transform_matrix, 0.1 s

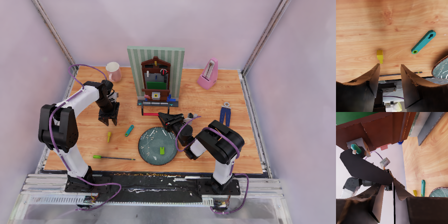R 320 -27 129, 87 49 -7, -9 2 -100, 13. L 297 233 75, -1 -9 -100, -1 -100 9, 39. Camera -120 -49 917, 50 -1 -86, 1 -100 2
right matrix: 0.484 -0.086 0.871 0.320 -0.873 0.015 0.487 -0.027 -0.055 -0.996 -0.068 0.129; gripper: 0.013
left matrix: 1.000 -0.014 -0.013 0.297 -0.015 -0.996 -0.090 0.233 -0.011 0.090 -0.996 0.075; gripper: 0.039

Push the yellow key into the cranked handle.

right gripper: 0.000
left matrix: 0.993 -0.021 -0.115 0.273 -0.024 -0.999 -0.024 0.252 -0.115 0.027 -0.993 0.071
